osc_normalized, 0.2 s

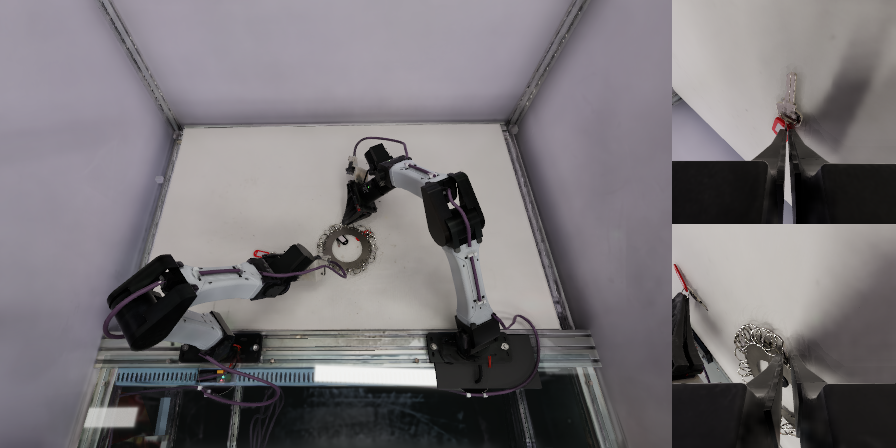R 362 -9 19, -11 72 -69, 23 -65 -72, 8. L 237 200 23, 66 7 -74, -74 -3 -67, 2. Camera -178 8 951, 49 1 -87, 0 -100 -1

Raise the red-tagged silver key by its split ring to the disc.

[0.000, 0.000, 0.000, 0.000, 0.000, 0.000, 0.83, 0.000, 0.000, 0.000, 0.000, 0.000, 0.000, 1.00]
